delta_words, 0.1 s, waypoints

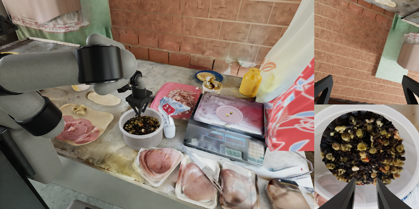R -73 538 647, 0 100 0, 58 0 82, 27. L -612 238 807, 26 35 90, -94 29 16, 89. Camera 681, 0 61 79, 100 0 0

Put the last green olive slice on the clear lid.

R left 1 down 16 near 1 ccw 1 tipright 1 open 2
